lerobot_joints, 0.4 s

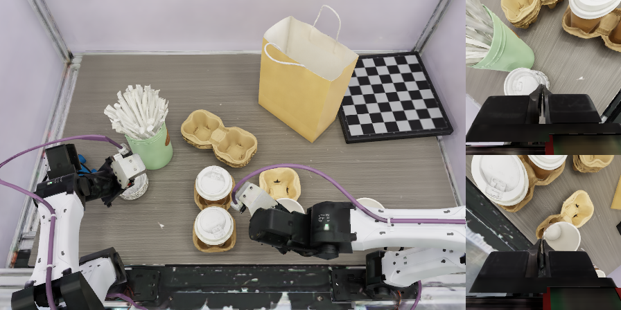R joints 81 69 51 -45 26 21, 97 -62 128, 49 35 -80, 77 -61 20, 4. L joints 19 54 33 -42 45 73, 225 278 106, 52 -57 -63, -83 -50 -24, 2. Camera -176 23 951, 49 0 -87, 0 -100 -1
{"right_j1.pos": 81.4, "right_j2.pos": 69.1, "right_j3.pos": 51.1, "right_j4.pos": -45.0, "right_j5.pos": 25.9, "right_j6.pos": 20.8, "right_grip.pos": 4, "left_j1.pos": 18.5, "left_j2.pos": 53.8, "left_j3.pos": 33.2, "left_j4.pos": -42.5, "left_j5.pos": 45.3, "left_j6.pos": 72.9, "left_grip.pos": 3}

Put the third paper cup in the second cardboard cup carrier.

{"right_j1.pos": 80.4, "right_j2.pos": 68.3, "right_j3.pos": 47.9, "right_j4.pos": -41.7, "right_j5.pos": 25.1, "right_j6.pos": 20.6, "right_grip.pos": 1, "left_j1.pos": 18.5, "left_j2.pos": 53.8, "left_j3.pos": 33.2, "left_j4.pos": -42.5, "left_j5.pos": 45.3, "left_j6.pos": 72.9, "left_grip.pos": 1}
